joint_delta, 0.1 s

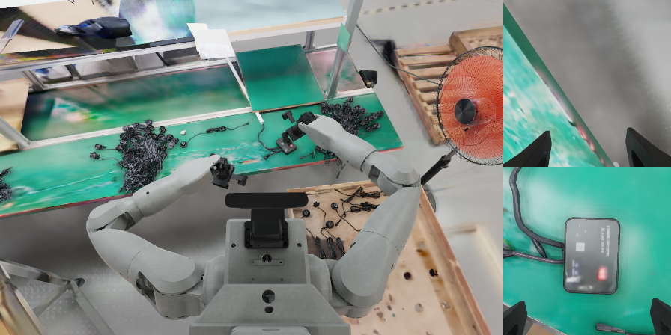R joints -76 -39 93 75 -82 -53 0, 743 -154 128, 31 23 -92, 59 -81 -1, 89. L joints 50 54 -68 -116 -26 37 80, 496 158 144, 16 -5 -99, -92 34 -17, 55. Camera -94 17 1286, 50 2 -87, 0 -100 -3

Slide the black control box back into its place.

R518555515414520529525500 L500500500500500500500501
